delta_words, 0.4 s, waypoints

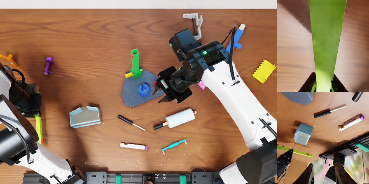R 61 685 226, -51 84 -16, 54 17 -82, 23. L -381 848 209, 12 97 -22, 98 -7 20, 14. Camera 909, 0 94 33, 100 0 0

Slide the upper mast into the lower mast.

R left 8 up 6 tipaway 18 ccw 15 tipleft 5 open 12 L right 60 up 86 away 17 tipaway 14 cw 16 tipright 10 close 14
